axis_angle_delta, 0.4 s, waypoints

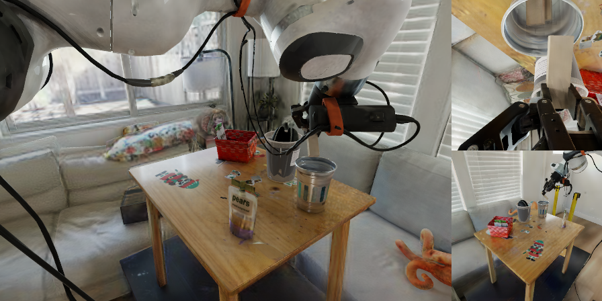R 704 -166 204, 44 45 -78, -71 71 1, 23. Camera 142 -454 402, 64 67 -38, 72 -70 -2

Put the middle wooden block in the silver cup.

position: 0.7 -1.1 -5.6; rotation: 0.67 -0.74 0.00 8.5; gripper: 0.0
